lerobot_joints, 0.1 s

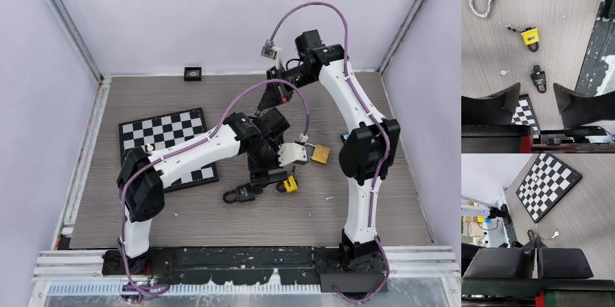R joints 15 120 122 -67 -56 -21, 393 -61 243, 1 86 -51, 76 -34 -56, 3. L joints -57 111 100 -58 12 30, 221 -64 149, 2 -41 -91, -100 -1 -1, 70. Camera -172 12 953, 49 2 -87, 0 -100 -3
{"right_j1.pos": 14.8, "right_j2.pos": 120.4, "right_j3.pos": 121.5, "right_j4.pos": -66.6, "right_j5.pos": -55.8, "right_j6.pos": -20.7, "right_grip.pos": 4, "left_j1.pos": -57.3, "left_j2.pos": 111.4, "left_j3.pos": 100.4, "left_j4.pos": -57.6, "left_j5.pos": 12.0, "left_j6.pos": 30.3, "left_grip.pos": 81}

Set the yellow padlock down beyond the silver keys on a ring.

{"right_j1.pos": 19.6, "right_j2.pos": 118.7, "right_j3.pos": 125.4, "right_j4.pos": -72.6, "right_j5.pos": -53.3, "right_j6.pos": -21.9, "right_grip.pos": 0, "left_j1.pos": -61.2, "left_j2.pos": 130.2, "left_j3.pos": 119.9, "left_j4.pos": -60.5, "left_j5.pos": 5.0, "left_j6.pos": 13.6, "left_grip.pos": 81}
